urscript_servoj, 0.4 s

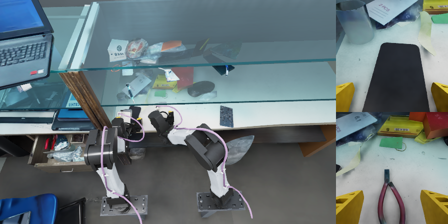R joints 41 113 61 17 33 20, 436 34 59, 88 3 -48, 4 -100 1, 69. L joints 3 110 33 51 9 4, 439 214 15, 90 -12 -42, -13 -99 1, 93. Camera -132 -1 956, 54 0 -84, -4 -100 -3
servoj([0.7130, 1.9713, 1.0645, 0.3049, 0.5769, 0.3483]) # right
rq_move(67) # right
servoj([0.0564, 1.9140, 0.5784, 0.8885, 0.1642, 0.0739]) # left
rq_move(0) # left

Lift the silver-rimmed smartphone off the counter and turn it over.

rq_move(64) # right
servoj([0.0515, 1.9879, 0.5631, 0.9611, 0.1672, 0.0771]) # left
